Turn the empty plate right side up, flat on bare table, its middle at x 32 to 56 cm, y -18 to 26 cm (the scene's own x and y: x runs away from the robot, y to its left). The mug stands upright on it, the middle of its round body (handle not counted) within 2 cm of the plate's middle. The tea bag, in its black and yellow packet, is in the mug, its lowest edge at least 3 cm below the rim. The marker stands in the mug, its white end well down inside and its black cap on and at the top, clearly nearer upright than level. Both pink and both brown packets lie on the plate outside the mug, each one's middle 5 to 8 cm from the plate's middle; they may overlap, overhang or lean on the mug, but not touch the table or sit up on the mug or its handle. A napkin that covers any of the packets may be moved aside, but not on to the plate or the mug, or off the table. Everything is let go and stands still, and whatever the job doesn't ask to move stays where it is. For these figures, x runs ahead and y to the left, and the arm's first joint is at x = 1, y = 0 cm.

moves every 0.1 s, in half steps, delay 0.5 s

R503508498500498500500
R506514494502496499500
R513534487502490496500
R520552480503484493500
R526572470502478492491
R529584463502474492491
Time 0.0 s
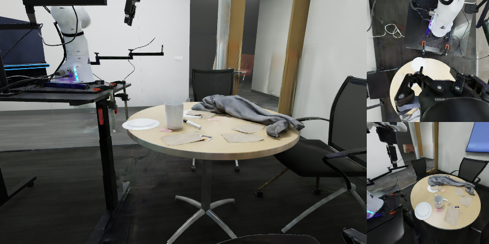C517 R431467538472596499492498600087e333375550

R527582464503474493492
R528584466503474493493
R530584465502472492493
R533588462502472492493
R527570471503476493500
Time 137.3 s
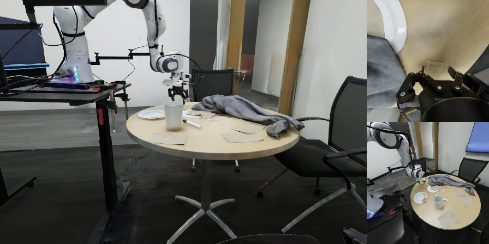C517 R493583608503600508411499545078e437428563

R517534513502504496500
R517536513502504496500
R516536511502504496500
R516536511502504496500
R516536511501504494500
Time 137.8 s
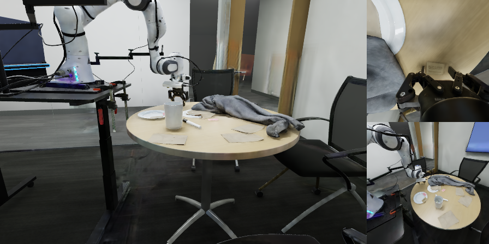C517 R493585608504600508410500545078e437430563

R515536512501504494500
R514540510502504496500
R512544511
R500500500500500500500
hold
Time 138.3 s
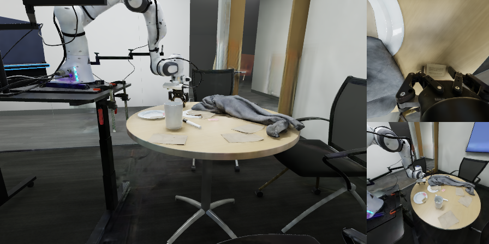C517 R494588608503600508411499545078e438432564

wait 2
R500500500500500500460
R500500500500500500460
R497502499500500500460
R492508503501500502460
R492510503501500502460
R494510502501500502460
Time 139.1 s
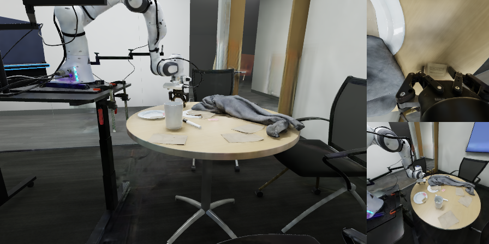C517 R494588608504600508411500545077e438432564

R494510502501500502460
R495510503
R497510502
R497510502
R497510502
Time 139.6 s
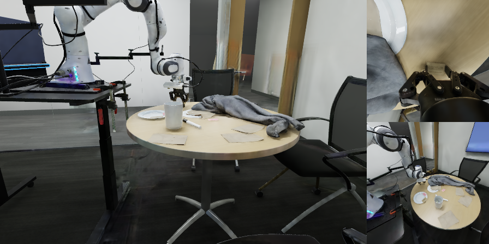C517 R495586608505600508410500545060e438432564

R497510502
R497510502
R497510502
R497510502
R497510502
R497510502
R497510502
R497510502
R497504502
R497498502
R496484500
R494468499500498500490
R486450485500494500490
R479434471499490498490
R470428448499486498490
R459428431498482497490
R462438436498482497490
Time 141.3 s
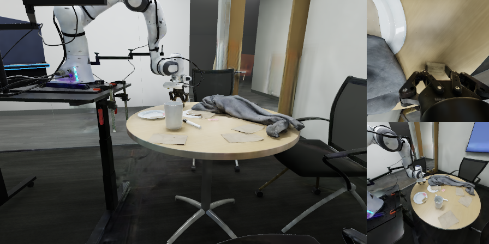C517 R494586608504600509410499544060e437430562

R458450434500482496490
R455460434501480494490
R451466427503478493490
R466470439503484493490
R465472434503484493490
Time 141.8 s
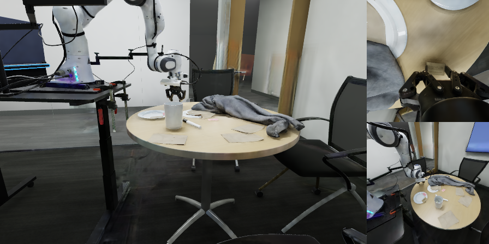C517 R487580600501600508408498538060e436424557

R467472433501482494490
R460472426500478493490
R472472437500482493490
R470476434502482492490
R472478437502482492490
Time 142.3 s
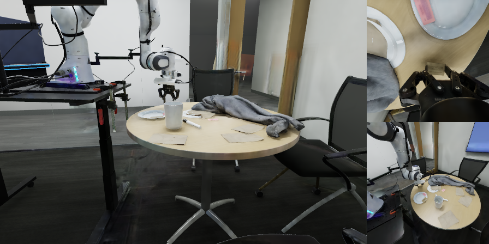C517 R477578590500600509404497529060e434418551

R472480437502482492490
R486480452500488493490
R493484459500490493490
R499486465499490491490
R501488468501490490490
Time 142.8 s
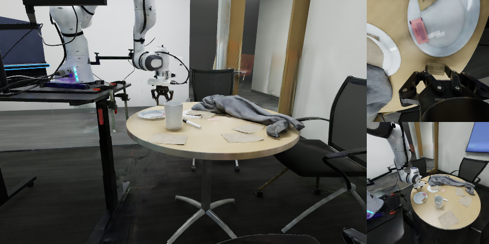C517 R467578579498600509402496519060e432415545

R503488472501490490490
R509488477500492493490
R514492484500492493490
R519496488500494493490
R519500488500494493490
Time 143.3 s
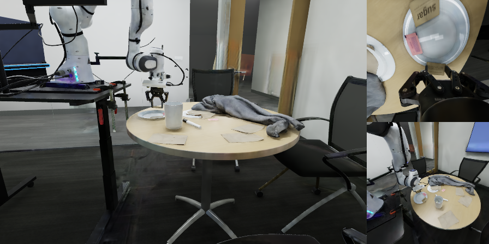C517 R460580570497600509401496513060e431414542

R520502487502496492490
R521504492502496492490
R523506495502496492490
R524504497500496493490
R527500497499496491490
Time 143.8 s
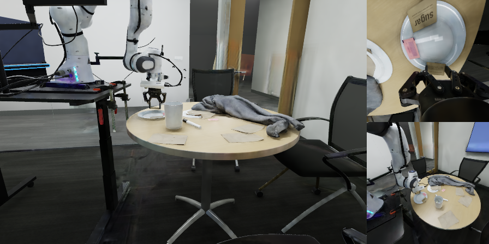C517 R458580567497600509401496510060e431415542

R529498498499496491490
R531496497501496490490
R532496499502498492490
R531496497502498492490
R526496496500498493490
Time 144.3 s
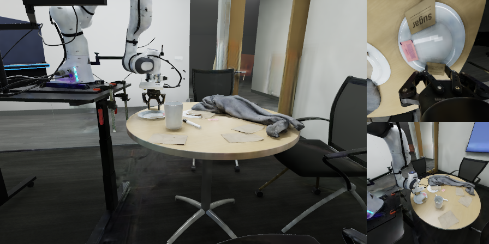C517 R456582567497600509401496510060e432416542

R519498497
R510500501
R504502502
hold
hold
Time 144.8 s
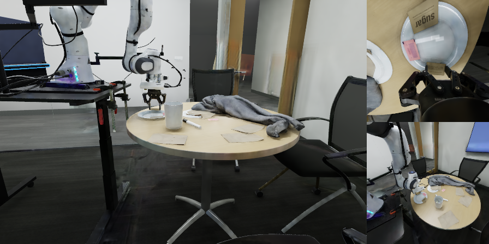C517 R458581566499600510400498509060e432416543

hold
hold
hold
hold
hold
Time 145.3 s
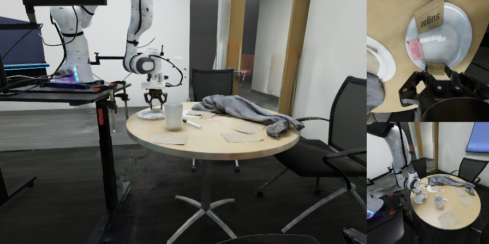C517 R460581566501600509400500507060e432416544

R500498500500500500514
R500498500500500500514
R500498500500500500514
R500498500500500500509
hold
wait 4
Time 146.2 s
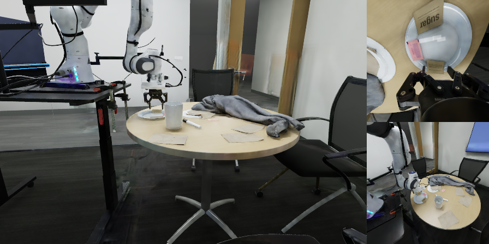C517 R460581566501600509400500508074e432416544

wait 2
R500494500500502500500
R500488500
R506478498501508502500
R511468495499512503500
R525460487499522503500
R535456473495528503500
R553456464495536503500
R566460458494544506500
R555470467494536506500
R561480466496536505494
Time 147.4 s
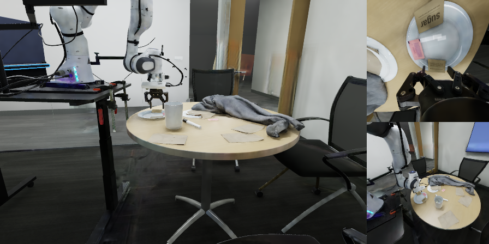C517 R463580567502599511401500512074e431415542

R565490464496538505494
R566494465497538507495
R575498462497540507500
R582504462497542507500
R579510464497542507500
